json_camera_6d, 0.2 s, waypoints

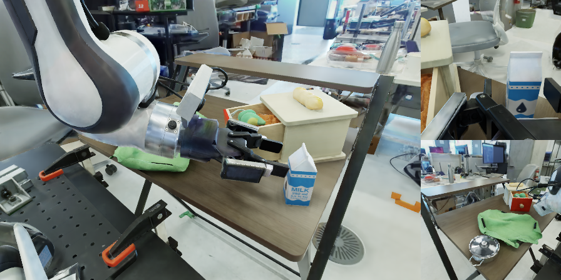R 117 30 399, 97 23 3, -10 52 -85, 64. Camera 315, -4 -86 -52
{"arm": {"position": [0.117, 0.030, 0.399], "rotation": [0.215, -0.819, -0.533, -0.097, 0.525, -0.846], "gripper": 0.064}}

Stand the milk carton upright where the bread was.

{"arm": {"position": [0.084, -0.024, 0.358], "rotation": [0.201, -0.828, -0.524, -0.107, 0.513, -0.852], "gripper": 0.064}}
